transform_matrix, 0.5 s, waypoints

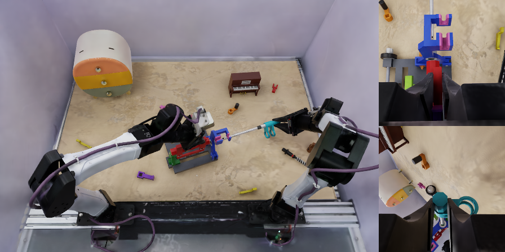R 344 -351 88, 56 46 -69, -67 -23 -70, 18. L 225 -37 180, 27 -82 -51, -95 -32 1, 12. Camera -162 13 966, 49 -1 -87, -1 -100 0
right matrix: 0.483 -0.670 0.564 0.344 -0.858 -0.234 0.457 -0.351 -0.174 -0.705 -0.688 0.088; gripper: 0.018
left matrix: 0.170 -0.947 0.272 0.225 -0.482 -0.320 -0.816 -0.037 0.860 0.008 -0.511 0.180; gripper: 0.012

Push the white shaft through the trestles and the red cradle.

right matrix: 0.482 -0.671 0.564 0.344 -0.859 -0.235 0.455 -0.351 -0.173 -0.704 -0.689 0.088; gripper: 0.000
left matrix: 0.149 -0.951 0.272 0.233 -0.461 -0.310 -0.832 -0.049 0.875 -0.001 -0.484 0.154; gripper: 0.000
